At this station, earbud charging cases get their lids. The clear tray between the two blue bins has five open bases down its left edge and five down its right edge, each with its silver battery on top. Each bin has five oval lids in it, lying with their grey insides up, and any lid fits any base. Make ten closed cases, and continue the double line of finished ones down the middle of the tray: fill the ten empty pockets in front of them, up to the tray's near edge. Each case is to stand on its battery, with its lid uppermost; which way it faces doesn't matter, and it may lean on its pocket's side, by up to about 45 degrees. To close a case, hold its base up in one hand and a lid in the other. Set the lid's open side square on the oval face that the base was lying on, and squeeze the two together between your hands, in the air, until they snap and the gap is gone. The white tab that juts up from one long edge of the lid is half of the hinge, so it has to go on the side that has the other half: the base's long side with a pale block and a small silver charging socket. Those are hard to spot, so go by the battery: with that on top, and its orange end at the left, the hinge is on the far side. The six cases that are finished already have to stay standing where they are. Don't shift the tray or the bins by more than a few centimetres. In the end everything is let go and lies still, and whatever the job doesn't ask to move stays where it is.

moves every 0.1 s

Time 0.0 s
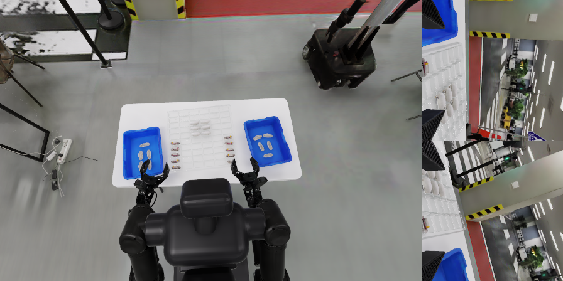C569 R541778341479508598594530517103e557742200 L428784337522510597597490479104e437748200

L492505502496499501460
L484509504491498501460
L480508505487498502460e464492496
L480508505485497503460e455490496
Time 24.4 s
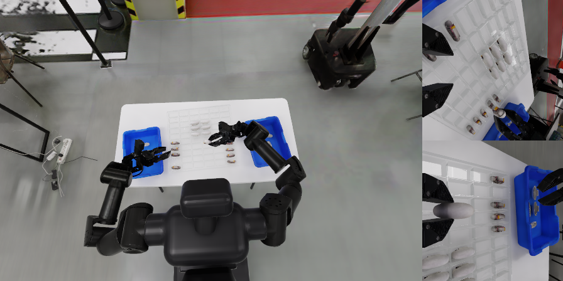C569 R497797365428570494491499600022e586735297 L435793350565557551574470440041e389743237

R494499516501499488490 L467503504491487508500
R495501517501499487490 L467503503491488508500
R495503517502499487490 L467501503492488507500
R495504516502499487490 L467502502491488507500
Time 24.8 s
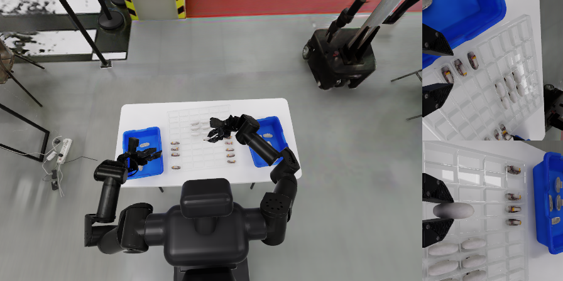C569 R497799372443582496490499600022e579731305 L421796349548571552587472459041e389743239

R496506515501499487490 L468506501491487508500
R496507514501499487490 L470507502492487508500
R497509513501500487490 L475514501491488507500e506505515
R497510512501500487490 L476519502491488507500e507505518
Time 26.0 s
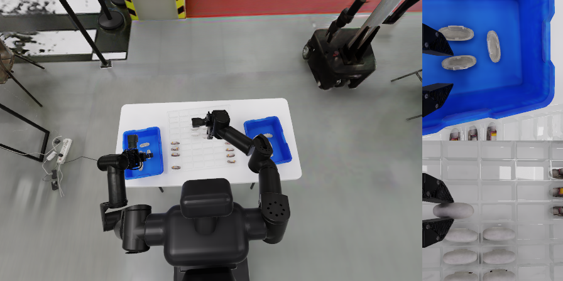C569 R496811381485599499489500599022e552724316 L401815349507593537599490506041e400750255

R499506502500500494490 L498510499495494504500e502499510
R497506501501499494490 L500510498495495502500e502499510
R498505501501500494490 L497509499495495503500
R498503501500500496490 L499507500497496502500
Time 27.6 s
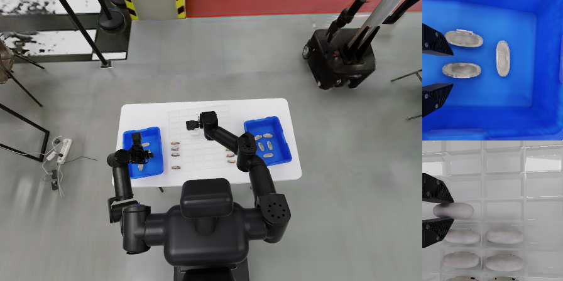C569 R496816381501600500489500599022e538721317 L400821349494597525598500522041e405751264

hold
hold
hold
R499502499503500501490 L500504500
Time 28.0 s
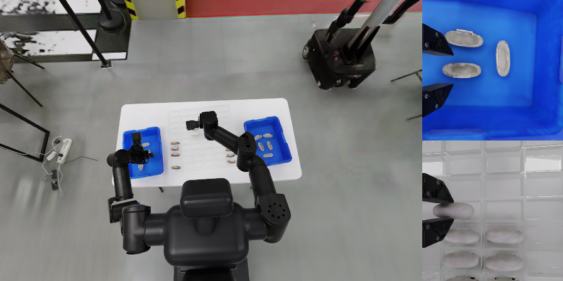C569 R496816382501600501489499599022e538721317 L400821349494597525598500522041e404751263

R498504498505499502490 L500509501
R502510496502499502490 L499510501e485492496
R504511498 L499509499500501501500e483491496
R504510500 L497510496
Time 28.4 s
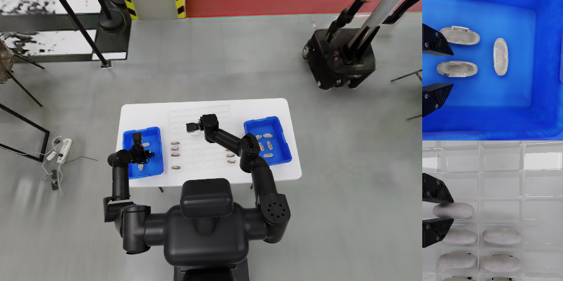C569 R496818381499600505488495599022e542723316 L400824350494596526598500521041e400749263

R502507499 L500507497
R499507498 L499506499e489492500
R499508499 L498507500e486490501
R499509498 L496508499
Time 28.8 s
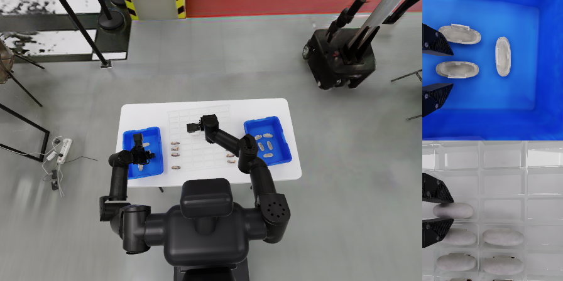C569 R496821382499600505488495599022e540723315 L400827350494596526598500521041e397747262

R500507498 L500505500
R500504498 L499502501
R499502499 Le495496501
R499501498 Le495496501
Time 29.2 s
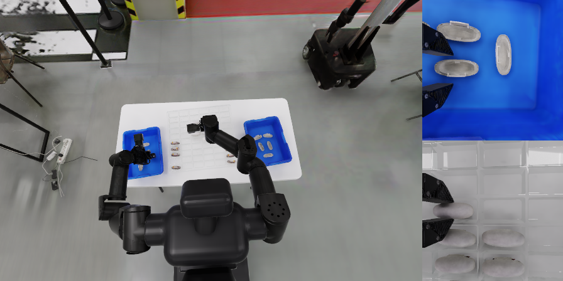C569 R496822382499600505488495599022e539724315 L400828350494597526598500521041e396746263

R499501498 L498500499
hold
R502501500
R502501500
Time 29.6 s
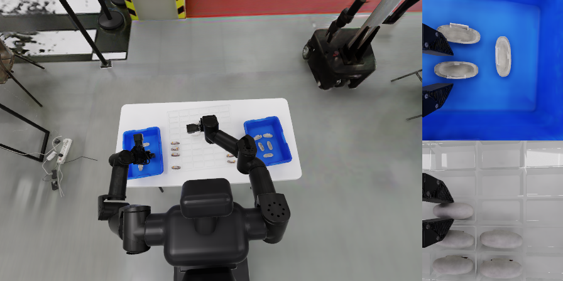C569 R495822381499600505488495599022e539724315 L400828350494596526598501521041e396746263

hold
hold
hold
hold
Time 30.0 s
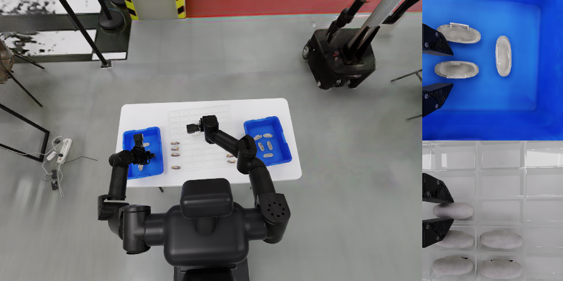C569 R495822381499600505488495599022e539724315 L400828350494596526598501521041e395746263

R501500500500501500515 L500500500500500500474
R501500500500501500515 L500500500500500500474
R500493500500500500513 L500494499500500500480
R500487499500500500506 L501487497500500500493e491494498
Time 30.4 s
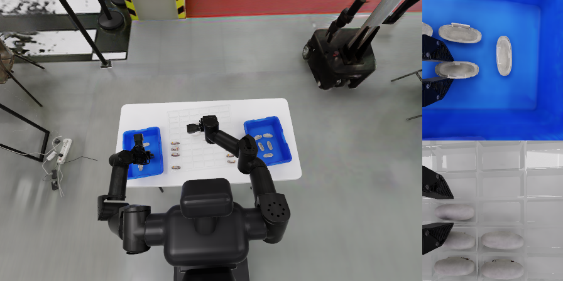C569 R496821380499600504489496599035e542724315 L400826349494597525598500521022e395745262

R499476499504496503500 L503474494500501494493e482487493
R497469498508493507500 L504465490500502489493
R496466495510491510500 L503461490501502487490
R492467490511489511500 L507461490502502486490
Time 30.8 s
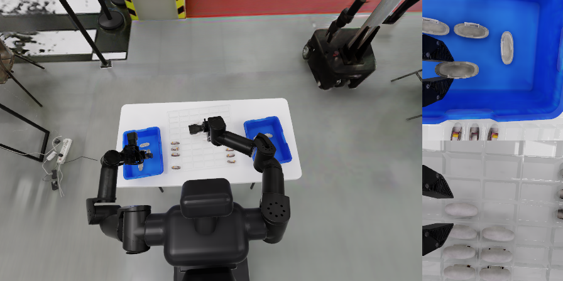C569 R495809380488598515480483596037e560723316 L404812345512596526597483518022e387740259

R492471485511488512500 L512464490501502485490e474476487
R491473482511488512500 L515466489501501486490e473473487
R492478482510489512500 L514474488500502487490
R491481482510489512500 L519479489500503486490
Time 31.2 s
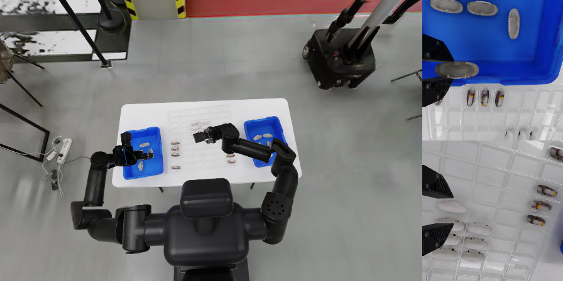C569 R492799374467591527469463588037e579724310 L412798342534590527591461515022e380732254

R494486483511490511500 L518482493501502486490
R493489482511489511500 L518486494501501485490e490488493
R493491481510489511500 L520489494501501485490e490487494
R495492483510490511500 L519492492500502487490
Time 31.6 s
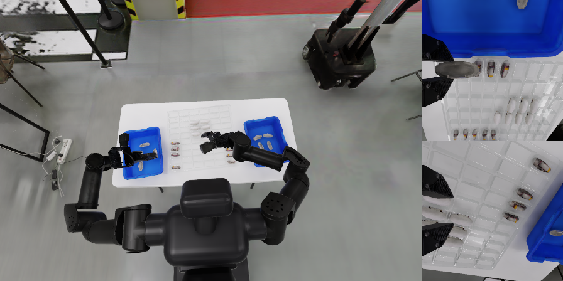C569 R488793367448578534464444574037e592725301 L421792339553580528581442511022e377729252

R494494482510490511500 L523494494500503485490
R494495482510489511500 L523495496500502485490
R494496482511489511500 L523494499501501485490e499498500
R495497483511490510500 L524493499502501485490e497495500
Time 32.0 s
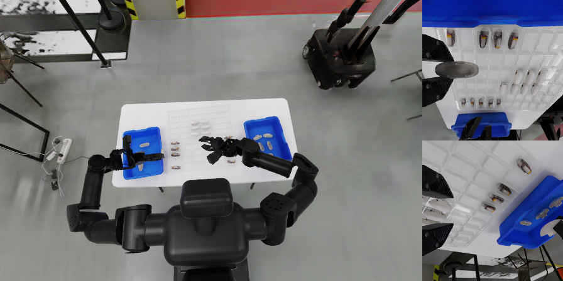C569 R485789360429561536465426557037e599725294 L432788338571565528565425508022e378731252

R494500482509490510500 L522499494500502486490
R493499483510490510500 L525498494500503485490
R493500485510490510500 L525497497500502485490e504505505
R491499485510490510500 L525494500501502485490e502502506
